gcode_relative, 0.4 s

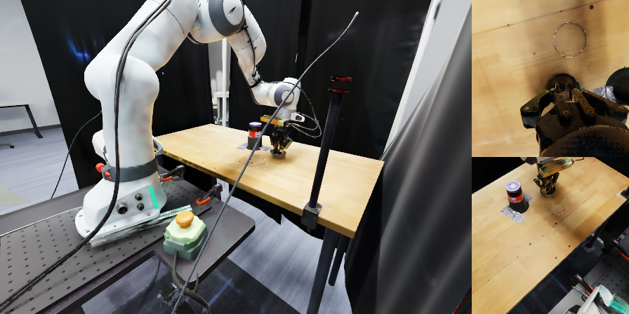R 635 -58 20, -17 3 -98, 18 98 -1, 19. Camera -164 -537 383, 66 64 -39, 69 -72 0

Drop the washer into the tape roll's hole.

G91 G1 X-0.3 Y-0.1 Z-0.1 A0.1 B0.0 C0.1 S33.6
